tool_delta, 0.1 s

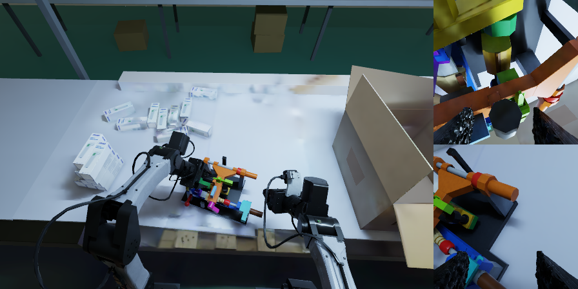R 182 688 341, -37 62 69, 92 33 20, 53. L -42 724 412, 61 79 11, 34 -38 86, 47. Camera 872, -1 78 62, 100 1 0

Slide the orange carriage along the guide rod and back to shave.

R500500500500500500501 L507501500500504499501
